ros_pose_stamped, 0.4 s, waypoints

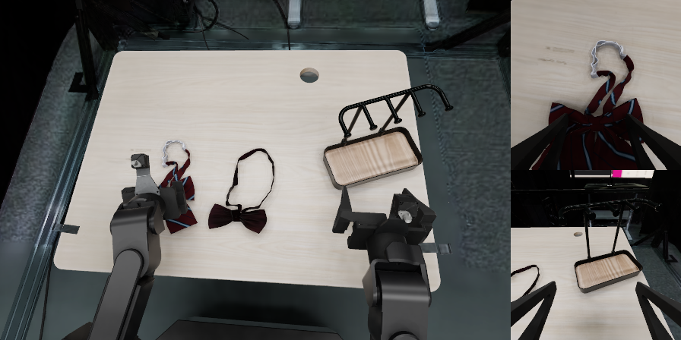R 450 -220 139, 94 2 -33, 1 -100 -2, 99. L 475 201 25, 63 11 -77, 18 -98 0, 73. Camera 268 -65 666, 38 9 -92, 8 -99 -7
right_pose: {position: {x: 0.4503, y: -0.2203, z: 0.1387}, orientation: {x: -0.815, y: 0.001, z: -0.579, w: 0.012}}
right_gripper: {position: 0.0990}
left_pose: {position: {x: 0.4753, y: 0.2007, z: 0.0247}, orientation: {x: -0.936, y: -0.085, z: -0.340, w: 0.030}}
left_gripper: {position: 0.0734}

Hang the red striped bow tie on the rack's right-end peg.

left_pose: {position: {x: 0.4412, y: 0.2001, z: 0.0207}, orientation: {x: -0.940, y: -0.035, z: -0.339, w: 0.014}}
left_gripper: {position: 0.0735}
